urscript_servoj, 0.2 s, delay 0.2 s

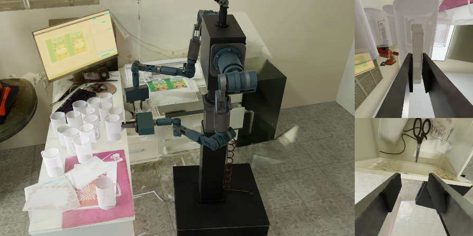R joints -81 91 96 -88 -2 97 65, 502 -333 -39, 0 0 -100, -95 -32 0, 40. L joints -85 -102 149 -65 108 68 71, 549 72 117, 100 8 0, -8 100 -1, 11. Torso joints 140. Base. Camera 360 1636 1222, -5 -82 -56, -100 6 0
servoj([-1.4179, 1.5836, 1.6778, -1.5393, -0.0326, 1.6846, 1.1375]) # right
rq_move(127) # right
servoj([-1.4767, -1.7717, 2.5988, -1.1340, 1.8917, 1.1905, 1.2305]) # left
rq_move(220) # left
set_torso([0.140])
set_base([0.000, 0.000, 0.0000])

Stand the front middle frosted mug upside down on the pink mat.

servoj([-1.4074, 1.5820, 1.6596, -1.5407, -0.0284, 1.7058, 1.1030]) # right
rq_move(126) # right
servoj([-1.4741, -1.7607, 2.5987, -1.1415, 1.8938, 1.1949, 1.1282]) # left
rq_move(255) # left
set_base([0.000, 0.000, 0.0005])
